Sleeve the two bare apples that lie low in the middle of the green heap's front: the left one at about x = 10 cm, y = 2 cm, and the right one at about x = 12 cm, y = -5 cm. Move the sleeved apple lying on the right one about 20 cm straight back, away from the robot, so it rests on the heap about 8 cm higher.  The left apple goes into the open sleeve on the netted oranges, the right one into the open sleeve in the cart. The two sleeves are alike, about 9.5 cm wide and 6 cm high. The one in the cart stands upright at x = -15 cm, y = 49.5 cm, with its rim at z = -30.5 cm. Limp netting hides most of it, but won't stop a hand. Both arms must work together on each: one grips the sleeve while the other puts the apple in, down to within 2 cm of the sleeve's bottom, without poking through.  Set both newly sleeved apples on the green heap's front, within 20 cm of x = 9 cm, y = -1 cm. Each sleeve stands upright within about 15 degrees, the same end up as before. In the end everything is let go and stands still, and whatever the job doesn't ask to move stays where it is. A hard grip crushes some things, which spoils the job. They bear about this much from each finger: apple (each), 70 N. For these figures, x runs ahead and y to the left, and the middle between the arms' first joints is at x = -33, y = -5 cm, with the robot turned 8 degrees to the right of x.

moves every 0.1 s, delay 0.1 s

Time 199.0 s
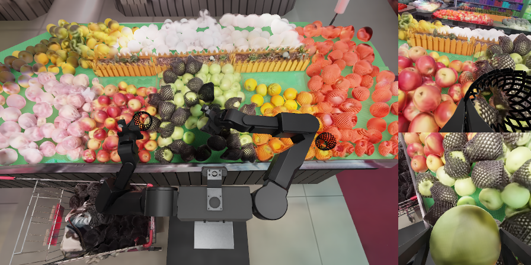C563 R501726377436572527538500592074e608697358 L421727383501526596599489502002e382762294

L559512507487524505500
L560512507487524506500
L558513508487523506500
L558515509486523505500
L559516509485522503500e511483550
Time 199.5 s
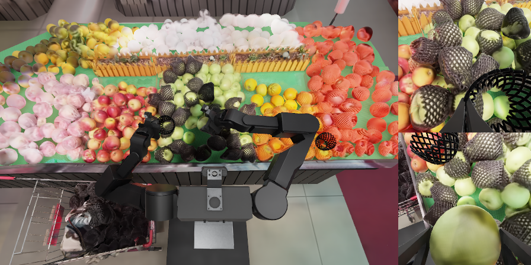C563 R501726377436572527538500592074e608697358 L447733385530549582594497467002e382755310

L554516509486519504500e511479548
L546516508489515507500
R498503502 L543518508489512506500
R495506504 L546521507488511506500e522486543
R491512507 L538518508490509507500e517477538
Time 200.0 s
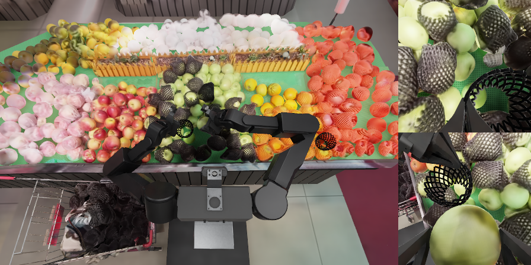C563 R501727377436572527539500592074e608698359 L471743388544569557582495443002e390750331

R488517509 L532516506491508508500
R487517509 L524512504493505504500
R489513507 L522509502496504502500e510485518
R493507505 L509502502e501483509
R495503504
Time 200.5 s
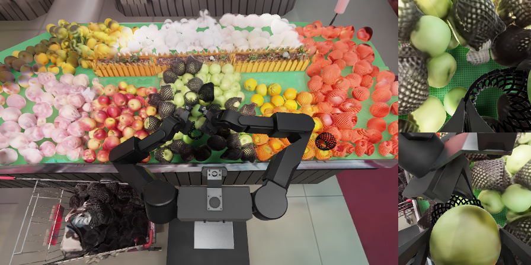C563 R498732380436572527539500592074e605700361 L484750390543579544576495435002e397743344

R496502502 L498499502
R496502502 L498499502
R496502502 L498499502
R496502502 L498499501
R497501501
hold
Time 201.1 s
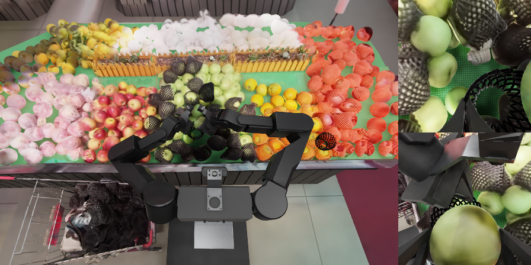C563 R497732381436572527539500592074e605701361 L484750390542579544576496435002e396741344

hold
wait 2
R498502500
R496505499
R496505499
R496506499
